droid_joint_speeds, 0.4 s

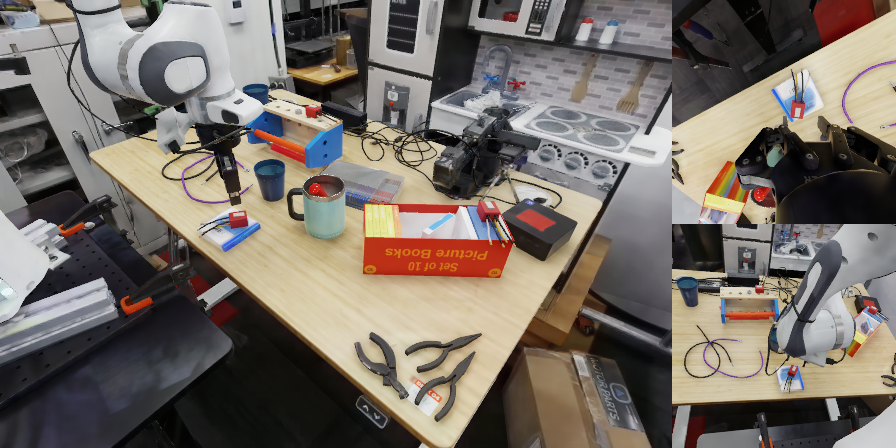R joints 0 23 -1 -153 -10 177 34, 392 5 98, 0 0 -100, 44 90 0, 57. Camera 55 -589 533, 58 52 -63, 66 -75 -1

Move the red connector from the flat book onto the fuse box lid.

[-0.03, 0.00, 0.02, 0.00, 0.00, 0.01, -0.02, 0.37]
